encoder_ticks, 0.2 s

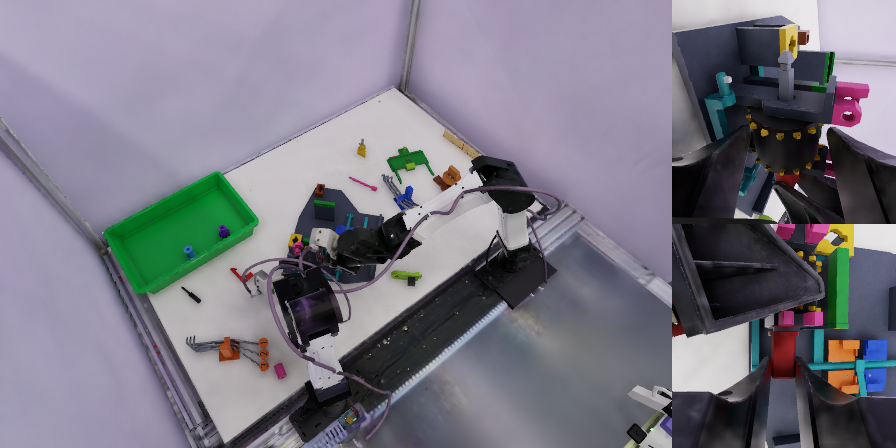R joints 64 111 72 -6 26 5, 269 99 73, 65 38 -65, 65 -72 23, 20. L joints -16 101 9 76 13 -80, 312 145 67, 84 -46 -28, 19 -22 96, 71. Camera -167 411 1055, 45 -33 -83, -60 -80 0
2782,3313,2868,1978,2349,2105,20,1871,3201,2150,2917,2193,1136,71

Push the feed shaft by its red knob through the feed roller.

2785,3306,2865,1964,2347,2106,0,1871,3201,2150,2917,2193,1136,72
